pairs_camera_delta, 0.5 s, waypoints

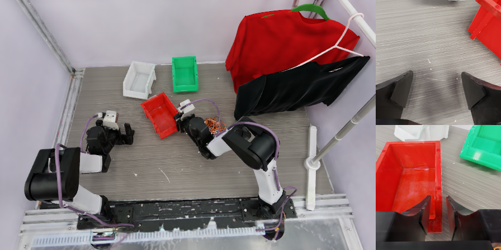R -43 -41 985, -53 -64 55, 84 -48 24, 28. L -288 20 988, 19 -60 78, 98 12 -15, 87. Camera 902, -1 -48 -88

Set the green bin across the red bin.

R: position x=+20 y=+3 z=-51 rotation rx=-2.0 ry=+1.2 rz=-0.9 grip=+13 | L: position x=+26 y=-80 z=-39 rotation rx=+0.4 ry=-0.3 rz=-3.1 grip=-32
